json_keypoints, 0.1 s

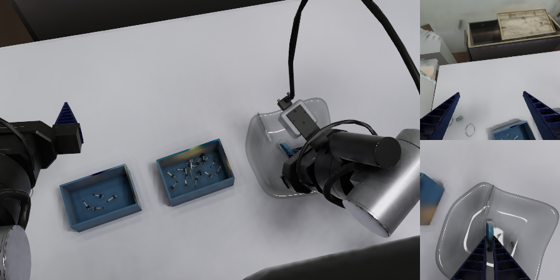R 355 -154 25, 47 23 -85, 45 -89 0, 11. L 440 221 222, 80 -13 -59, -16 -99 0, 103. Camera 142 36 872, 30 -7 -95, -21 -98 0
{"right": {"points": [298.2, -182.6, 127.2, 347.8, -140.5, 25.2, 361.8, -168.3, 25.3]}, "left": {"points": [344.3, 236.5, 292.5, 430.8, 160.5, 222.2, 450.0, 282.4, 222.3]}}

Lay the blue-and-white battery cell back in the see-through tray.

{"right": {"points": [298.3, -182.8, 122.1, 350.2, -145.8, 19.9, 359.2, -163.6, 20.0]}}
